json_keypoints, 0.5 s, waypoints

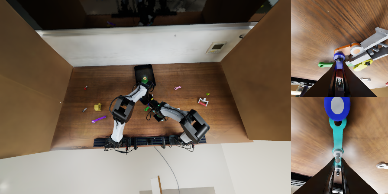R 182 -99 20, -6 -13 -99, 63 -78 7, 14. L 312 4 31, -19 -15 -97, 63 -78 0, 13. Camera 28 26 910, 37 0 -93, -4 -100 -1
{"right": {"points": [189.1, -83.3, 138.6, 171.5, -85.8, 18.8, 192.7, -112.1, 21.0]}, "left": {"points": [334.9, 22.3, 147.3, 322.0, -9.3, 31.1, 301.0, 16.7, 31.1]}}

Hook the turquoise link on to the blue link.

{"right": {"points": [198.8, -78.5, 140.3, 189.1, -81.8, 20.3, 201.8, -97.2, 21.4]}, "left": {"points": [334.2, 22.5, 147.3, 316.3, -4.2, 31.3, 303.7, 11.4, 31.3]}}
